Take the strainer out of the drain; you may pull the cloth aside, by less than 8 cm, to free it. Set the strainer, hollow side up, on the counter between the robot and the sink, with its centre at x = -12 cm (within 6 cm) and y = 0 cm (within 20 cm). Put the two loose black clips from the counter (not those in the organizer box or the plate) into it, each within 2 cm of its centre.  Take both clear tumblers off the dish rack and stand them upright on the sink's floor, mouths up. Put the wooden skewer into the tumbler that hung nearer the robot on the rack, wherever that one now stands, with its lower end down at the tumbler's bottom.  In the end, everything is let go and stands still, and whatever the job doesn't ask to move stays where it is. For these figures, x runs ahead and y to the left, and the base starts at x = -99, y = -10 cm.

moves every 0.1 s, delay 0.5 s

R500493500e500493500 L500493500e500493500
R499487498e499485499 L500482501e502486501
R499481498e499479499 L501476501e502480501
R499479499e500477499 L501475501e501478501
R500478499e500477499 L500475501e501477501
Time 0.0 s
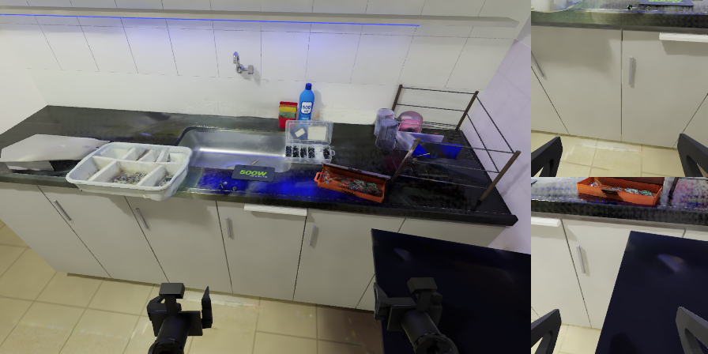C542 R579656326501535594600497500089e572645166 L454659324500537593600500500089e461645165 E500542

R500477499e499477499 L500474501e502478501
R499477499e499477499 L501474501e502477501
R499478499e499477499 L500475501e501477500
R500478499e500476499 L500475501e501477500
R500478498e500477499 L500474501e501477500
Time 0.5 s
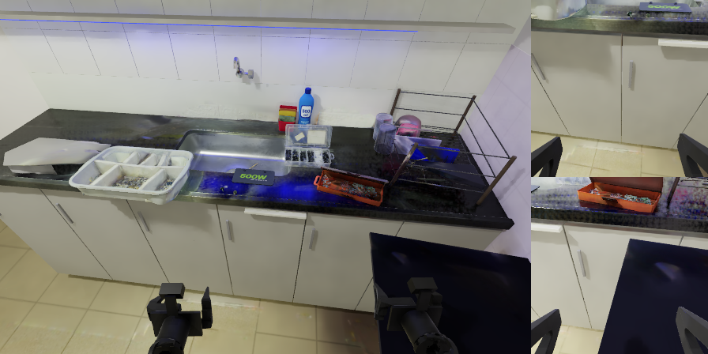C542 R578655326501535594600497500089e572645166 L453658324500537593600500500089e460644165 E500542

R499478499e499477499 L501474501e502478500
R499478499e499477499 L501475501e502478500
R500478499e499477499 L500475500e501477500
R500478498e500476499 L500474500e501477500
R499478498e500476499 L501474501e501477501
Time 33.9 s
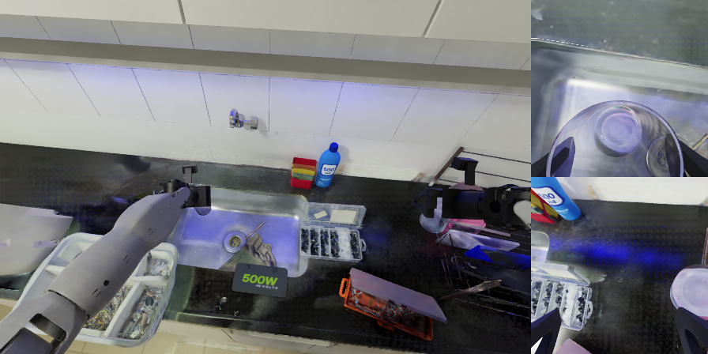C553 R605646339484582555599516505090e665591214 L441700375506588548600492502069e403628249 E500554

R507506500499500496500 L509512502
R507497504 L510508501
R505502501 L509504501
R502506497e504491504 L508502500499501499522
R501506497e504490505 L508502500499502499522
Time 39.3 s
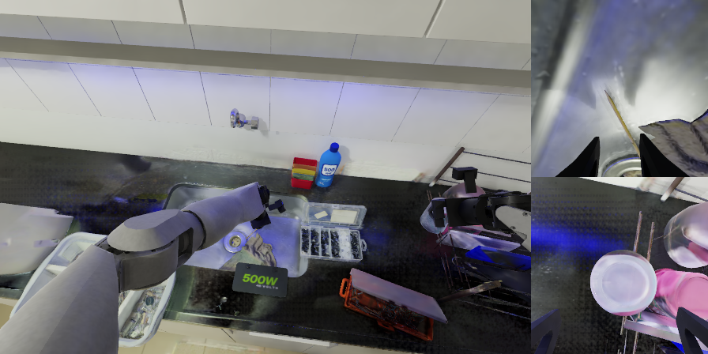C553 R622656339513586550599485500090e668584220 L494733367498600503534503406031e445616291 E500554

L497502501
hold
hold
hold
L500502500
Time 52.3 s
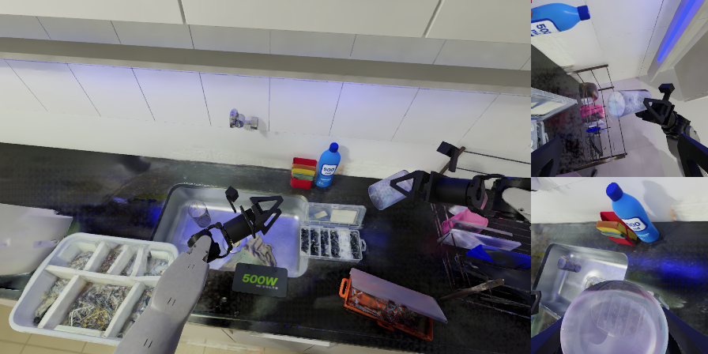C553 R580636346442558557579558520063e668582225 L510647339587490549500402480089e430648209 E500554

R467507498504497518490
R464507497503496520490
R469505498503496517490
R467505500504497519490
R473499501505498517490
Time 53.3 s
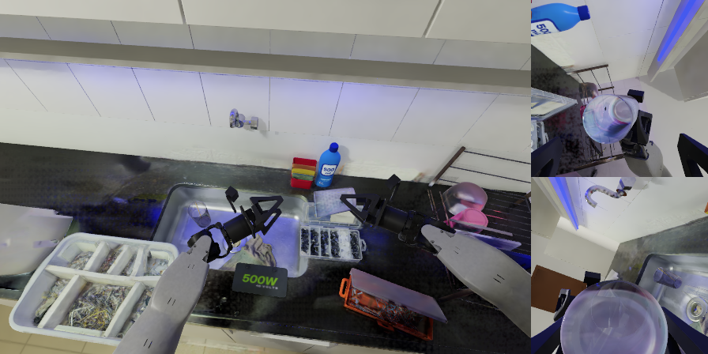C553 R548647343413503550524590536063e646617224 L510647339587490549500402480089e430648209 E500554

R495497500502500503490
R499494501
R501493502
R501493501
R501493501
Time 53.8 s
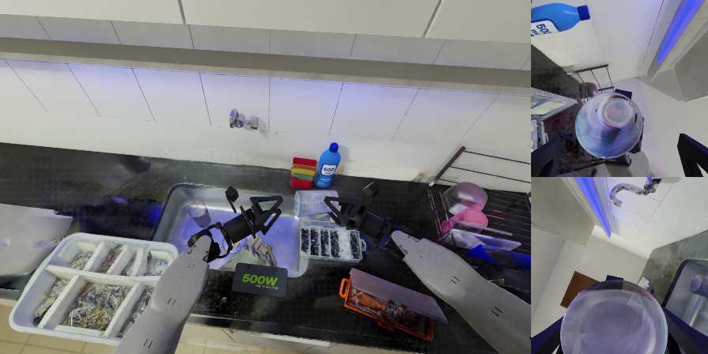C553 R537649343413482546503592540063e634628226 L510647339587490549500402480089e430648209 E500554

R500495501
R499497500
hold
hold
hold
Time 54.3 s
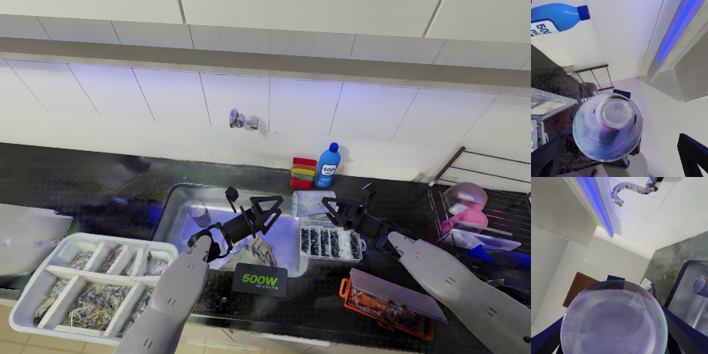C553 R536648343413481546502591541063e633630226 L510647339587490549500402480089e430648209 E500554

hold
hold
L502502499
L504502499499500499500
L513503499500498497500
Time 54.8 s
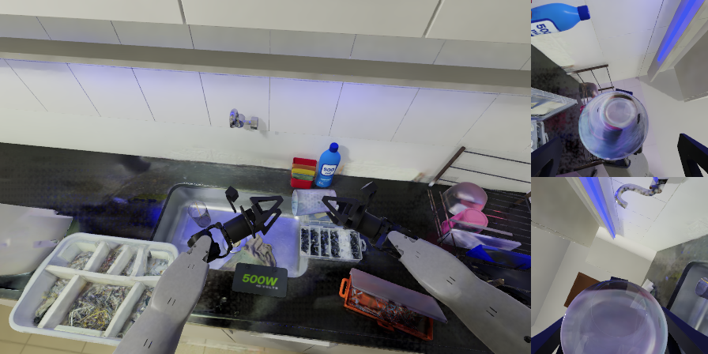C553 R536647343413480546501591542063e633630226 L510647339587490549500402480089e430648209 E500554

L523506498500496495500e511504497
L531506498499496494500e518506498
L532505499499497495500
L525500507500497496500
L523498510
L517496510
L512495509
L507499505500500500469
L504502502500500500469
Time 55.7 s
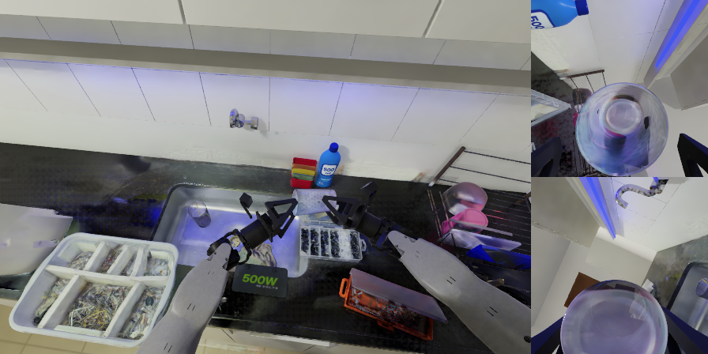C553 R536647343413480546501591542063e633630226 L521650339583485554495402480089e436650209 E500554

L502503500500500500482
L502503500500500501489
L502503500500500501489
L502503499500500501489
R500502500 L502503500
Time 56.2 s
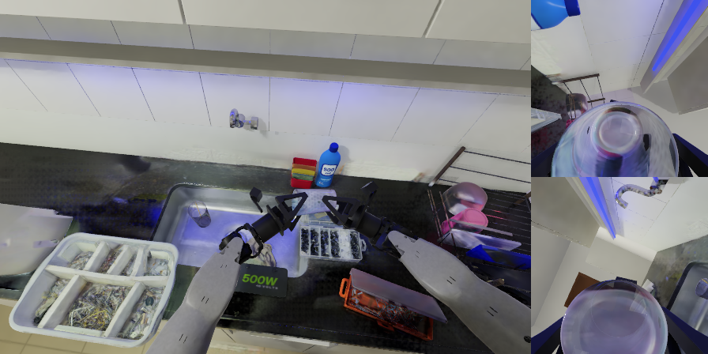C553 R536647343413480546501591542063e633630226 L526647343582483554493402479074e441651212 E500554

L502503500
R500502500 L501503500
R500502500 L501503499
R500502500 L500503499
R500502500 L500503500
R500502500 L500502500
R500502500 L500502500
R500502500 L500503500
R500502500 L500502500
L500502500
L500502500
R500502500 L500502500
R502502499500500500528 L500502500
R504503498500500500528 L500502500
R515505491500500500520 L492499500
R526509486499500499500 L484495500500500496490
R531514484499501490460 L477504504500501504490
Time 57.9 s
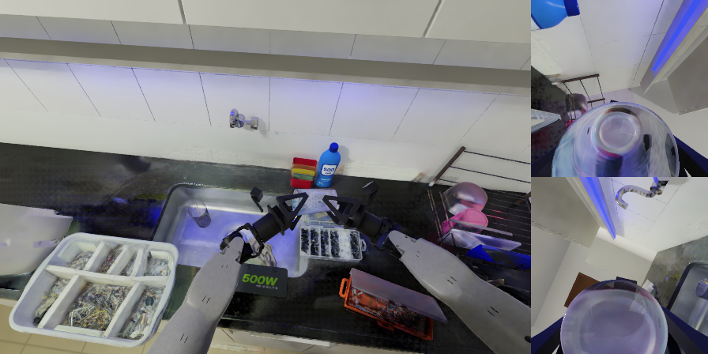C553 R536647343413480546501591542063e633629226 L527647343582483554493402479070e442651212 E500554

R528520482497501483460 L469510509500500511490
R521517482497501477464 L474521515501501522490
R517520485497502471485 L485520517502503527490
R515518484497502470500e525474489 L492518521502504529490
R515517484497502471500e521477490 L497517521502504528490
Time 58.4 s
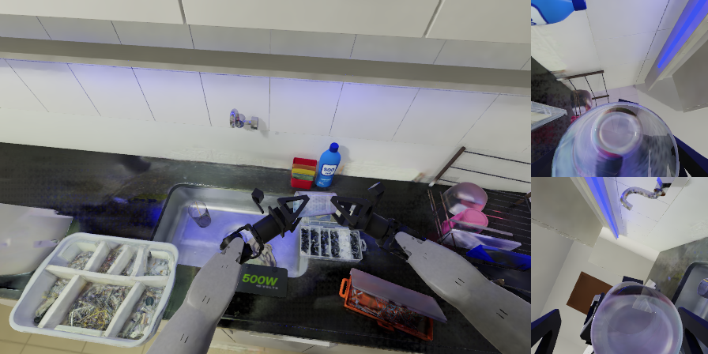C553 R541647341413481546502591542083e637626224 L526650342584486553496402481070e440650213 E500554

R513519482496501472500 L498519520502504529490
R511521481496500471500 L495522522501503530490
R511522484496501470500 L495522522501503530490
R510521486497501471500 L496521523501504530490e495490544
R505526490498501472500 L498521523501504529490e498488547
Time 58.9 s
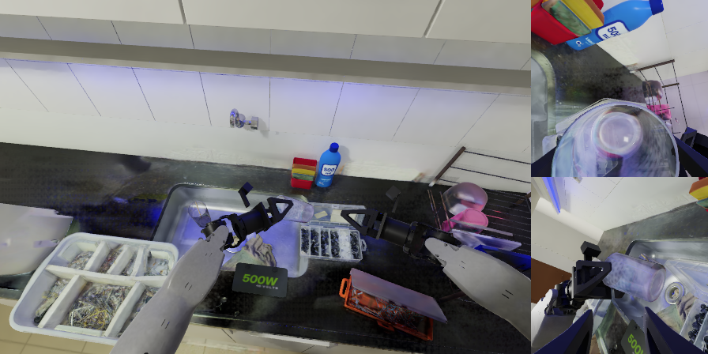C553 R551653336416520550542583538039e651613219 L515668349581530551543412483070e429647221 E500554

R501533492497501472500 L497523525501504531490
R495538493497502473500e475534508 L493527527501503527490
R492538494497502473500e469539509 L495528527501501520490e511490539
R490536494497501476500 L500538521500501509490e505489532
R491534495497501478500 L496545521
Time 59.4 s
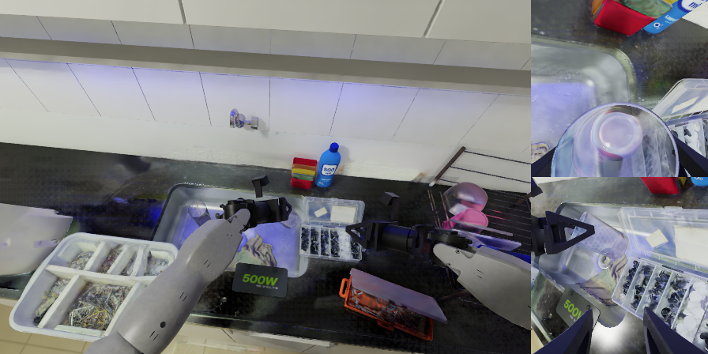C553 R557663329440563549579552531039e656606219 L513684356554571545584449479070e428644238 E500554

R497522500499501485500 L489544524
R497513501500500493500 L488545520
R501507501e502498508 L496533513
R504505500e506494509 L504520509
R506503501 L512508505500501497490
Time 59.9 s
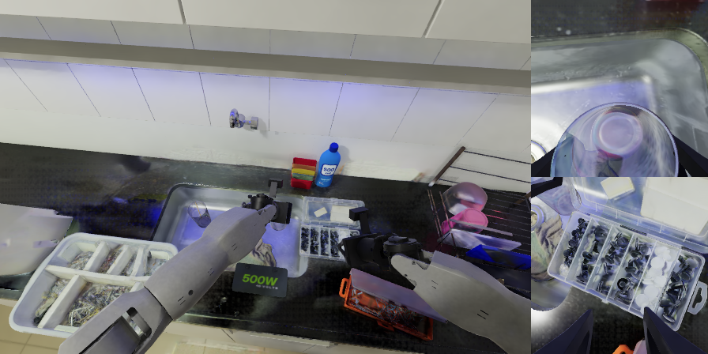C553 R556681324478586545596510527039e646618224 L510704364526586543595484474070e432639255 E500554

R506504501 L508507503
R505505500 L506505500
R504505498e504496505 L503505499
R503505499e505494506 L502502500500500498521
R504503501 L502502499500500498521
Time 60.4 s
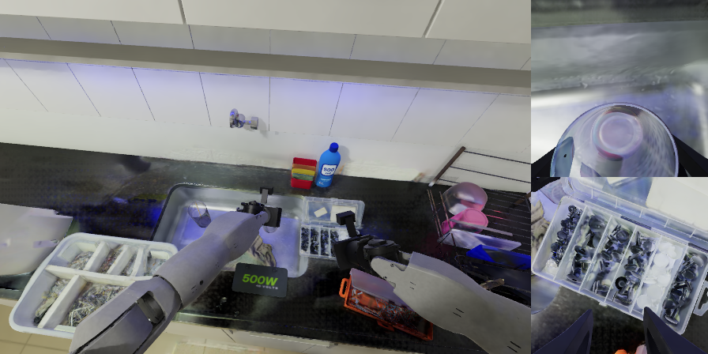C553 R554684324486588545596501527039e641622228 L504722371524586544596486476070e436638260 E500554

R502501502 L503502499500500498516
L503501499
R499502498 L502501499
Re503497505
Re503497505
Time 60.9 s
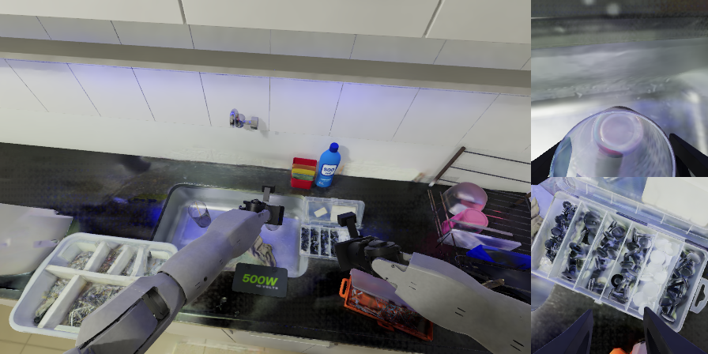C553 R555685324487588545596500527039e643620229 L505722372525586545596485475081e437638261 E500554

hold
hold
R499502499
R499502499
hold
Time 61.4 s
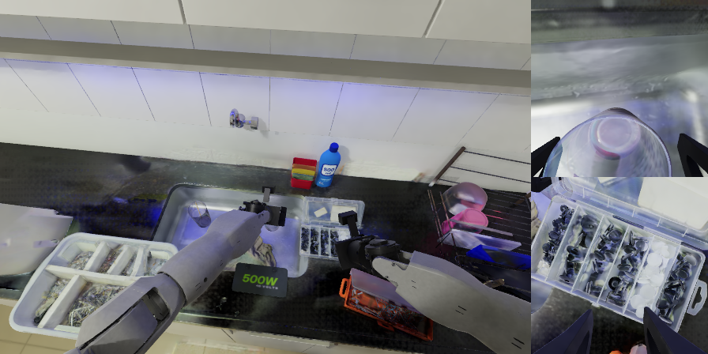C553 R555685324487588545596500526039e643620230 L505722372526586545596484475089e437638261 E500554

L499501500
L498501500
L494499497
L490497495
L488491490
L484487489
L487477489
L491470489
L490466490499500502500
L487466491499499503500
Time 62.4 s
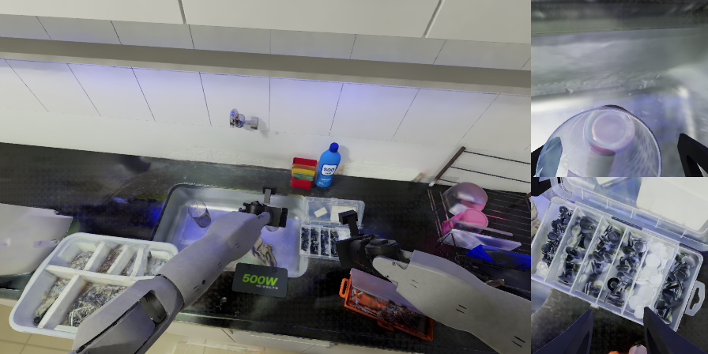C553 R556685325488588546597500526039e644619231 L506721370528585545595482474089e435638260 E500554

L470478487497498507500e472493494
L455492480495497511500e467490493
L444504478494496513460
L441511479495495513460
L458530481496497508460
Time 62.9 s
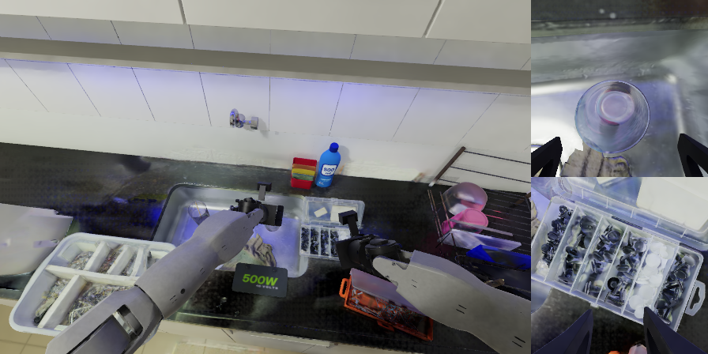C553 R556685325488588546597500526039e644619231 L501707365526586544596484475089e426638254 E500554

L472547485497499504460e486494499
L479557489499500502471e493496504
L480556494500500501487
L481544502
L488538501
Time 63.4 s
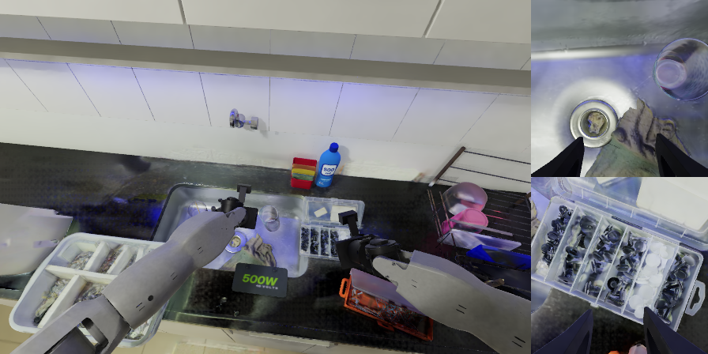C553 R556685325488588546597500526039e644619231 L480705357508592538599498483047e414635249 E500554

L496524500
L502513500
L502505502
L501501503
L499500503
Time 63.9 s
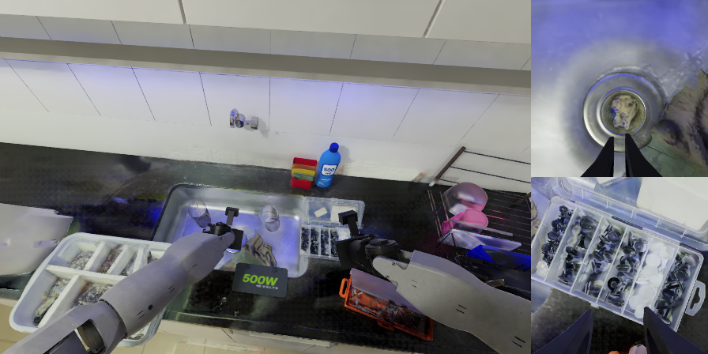C553 R556685325488588546597500526039e644619231 L468731350505593536599501484009e412634248 E500554

L500500502
L500500502
L499500502
L500500502
hold
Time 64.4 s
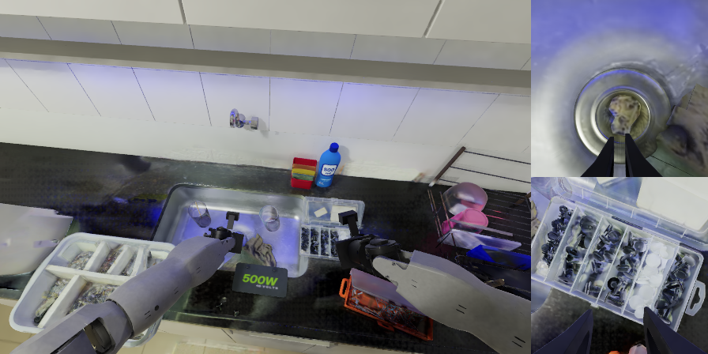C553 R556685325488588546597500526039e644619231 L469736350506593536599500484009e414635249 E500554

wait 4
L500503501
L500503502
L502508505
L505512508
L506515509
L508515509
L505514505
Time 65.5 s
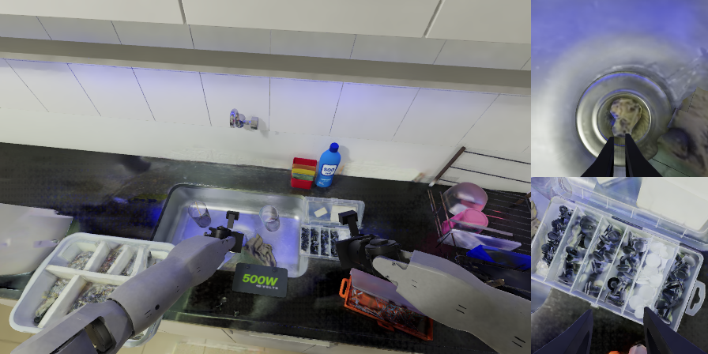C553 R556685325488588546597500526039e644619231 L468736351505593537599501484009e415635249 E500554

L502512502
L501508500
L500504500
L501502500500500500540
L501501500500500500540
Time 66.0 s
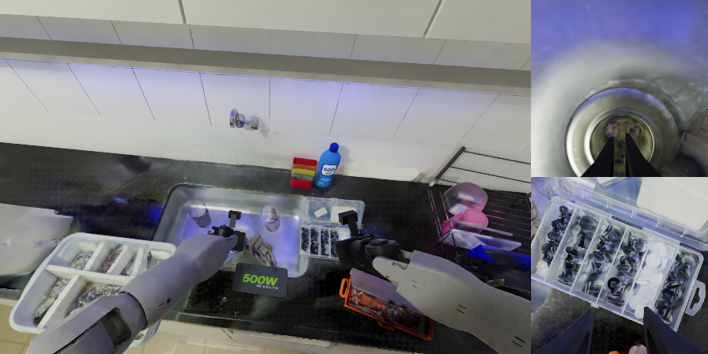C553 R556685325488588546597500526039e644619231 L470742354505593537599501484009e420636253 E500554

L500501500500500500525
L499503499499500500522
L499502499499500500520
L498502499500500500520
L499502499500500500520
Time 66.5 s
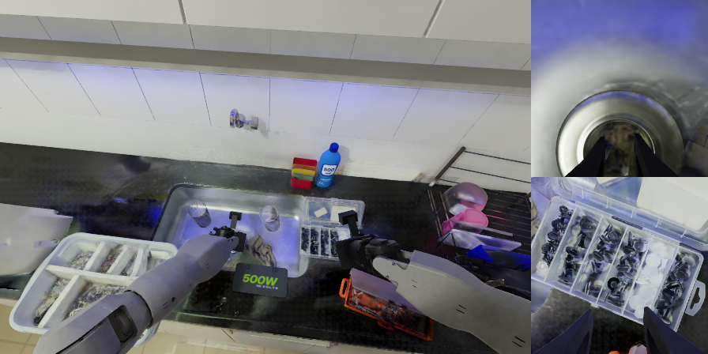C553 R556685325488588546597500526039e644619231 L470744355505593537599501484024e422636254 E500554

L501501500500500500520
L501502499500500500520
L500501500500500500519
L500501500500500500520
L501502500500500500519
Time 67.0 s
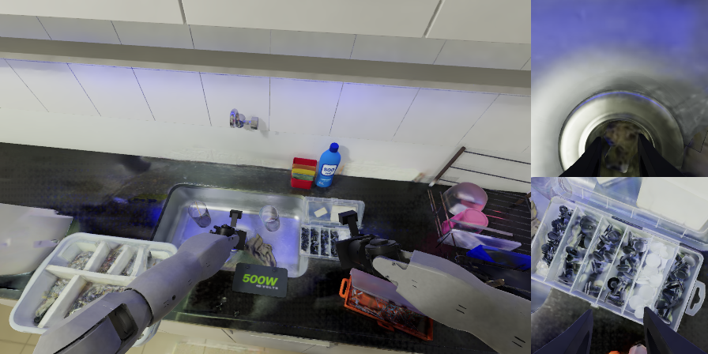C553 R556685325488588546597500526039e644619231 L470743356505593537599501484028e422636254 E500554

L500502500500500500520
L500502500500500500520
L499501500500500500519
L500500500500500500520
L499499500500500500519
L500491500500500500519
L499485500500500500519
L496476504500501499519
L486471509500500500519
L487462504501502501519
L495454498501504500519
L510447487501508499519
L517443481501509500519
L521444475500510500519
L523447473500510499519e473483498
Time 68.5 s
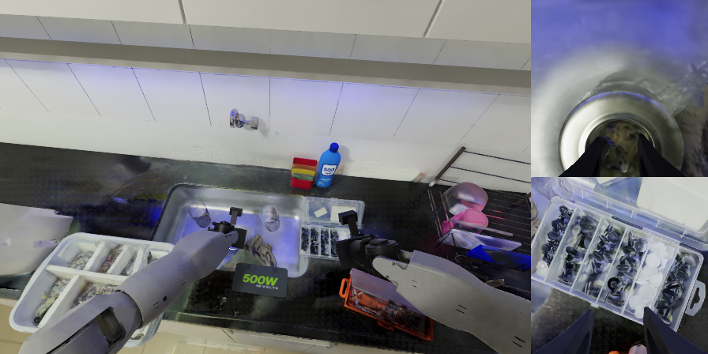C553 R556685325488588546597500526039e644619231 L470734355506593535598500482028e417634252 E500554

L527457469500511499519e477483502
L529466467501512500519
L535475464502512501519
L541484456501512500519
L548488450500513499519e499498506
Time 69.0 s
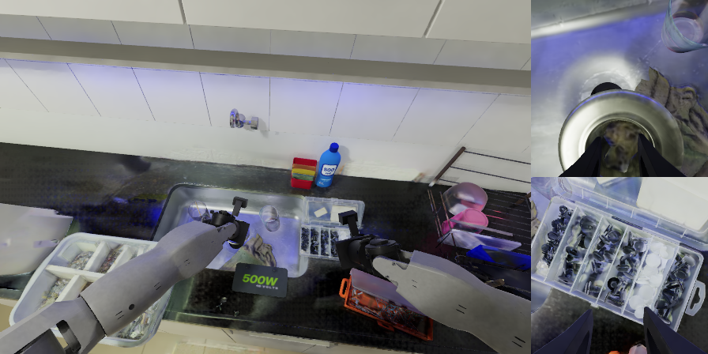C553 R556685325488588546597500526039e644619231 L477708347512593534595500468028e404628248 E500554

L549490448499513499519e501497511
L545485456500512499519
L541479469504510499519
L543491463502510499519
L544501456499510499519e515506513
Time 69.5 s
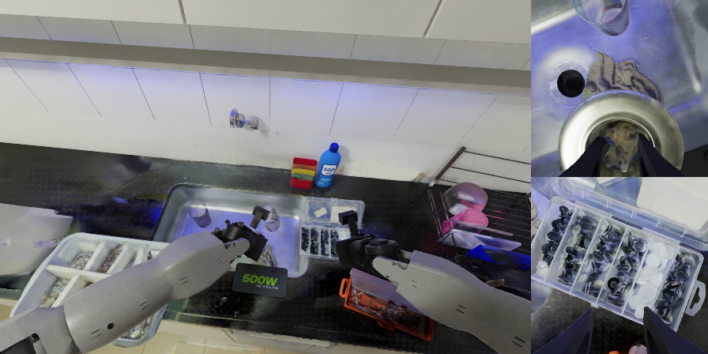C553 R556685325488588546597500526039e644619231 L493695328517593532586502450028e398625247 E500554

L540508459499508499519e516505516
L536508468500507499519
L528505486504504499519
L527510481502504499519
L516515486500502499519e510501513
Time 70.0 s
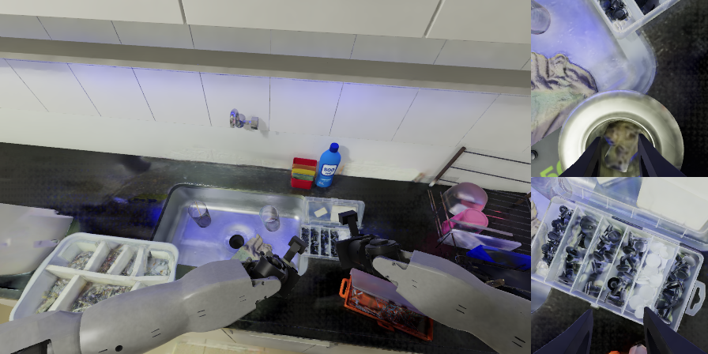C553 R556685325488588546597500526039e644619231 L514691304523593528575501434028e402627249 E500554

L507515494500501499519e504496516
L501509506501500500519
L500504516503499500519
L501505506501499500519
L501502503500499499519
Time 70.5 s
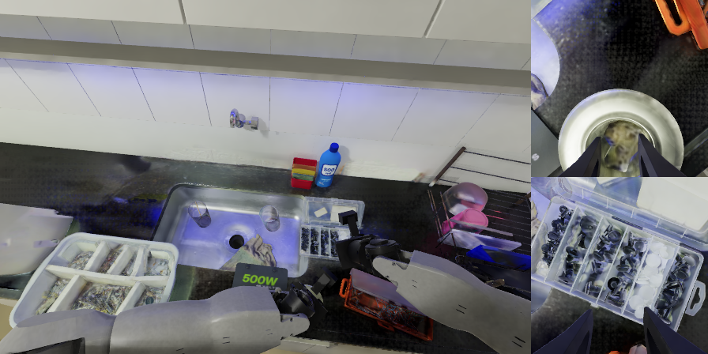C553 R556685325488588546597500526039e644619231 L529697288527593525568500426029e409630253 E500554

L501501501500500499488e500496509
L501500500500500500488e500496510
L501500501500500500491
L501498506
hold
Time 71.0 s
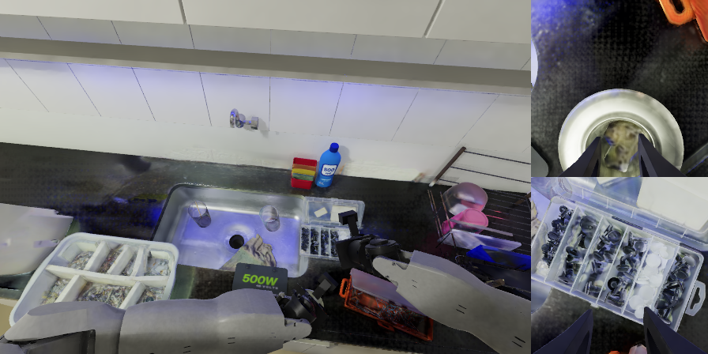C553 R556685325488588546597500526039e644619231 L530701289526593525567501426029e411629256 E500554

L500500500
L500500500
hold
hold
hold
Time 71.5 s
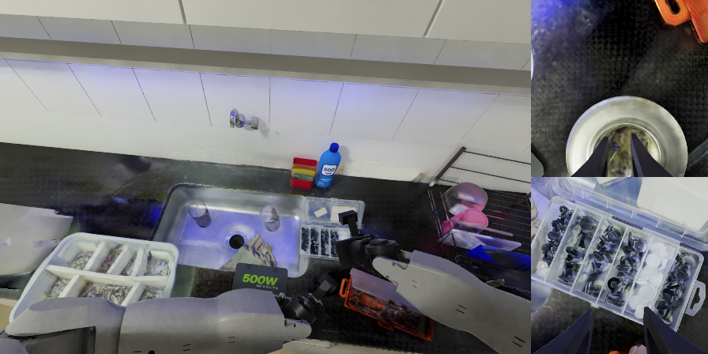C553 R556685325488588546597500526039e644619231 L530701288527593525568500426017e411628258 E500554

hold
R501499501499499500500 L500500499
R501497501499497500500 L500498500
R503485504499488498461 L497487500
R505475507499480497461 L495476500
R509467516499475496476e525460532 L483472499500501500523
R512466523499473496500e524454538 L467475502500501501523
R513471534499468495500e519451547 L447487502499502503513e455467500
